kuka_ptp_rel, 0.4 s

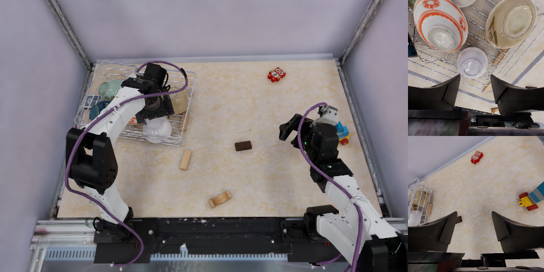R joints 7 49 23 3 4 26, 307 -267 137, 91 4 -41, -13 -92 -38, 88. L joints -18 101 85 -52 -14 -33, 375 213 125, 40 12 -91, 30 -95 0, 76. Camera -162 16 957, 48 3 -88, 0 -100 -3

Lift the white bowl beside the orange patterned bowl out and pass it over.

L: PTP_REL {A1 0.23, A2 0.92, A3 -0.76, A4 1.08, A5 -0.55, A6 -0.31}
L: GRIP(75.7)
